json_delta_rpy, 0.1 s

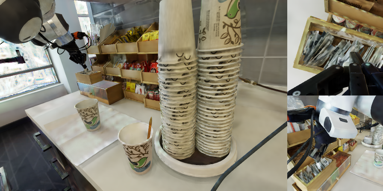R 618 372 199, 40 10 -91, 32 -95 4, 1. Camera 203 -516 329, 66 64 -39, 65 -75 -12

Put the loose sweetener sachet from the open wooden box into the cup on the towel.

{"arm": {"position": {"x": -0.4, "y": 0.4, "z": 0.5}, "grip": 0.00}}
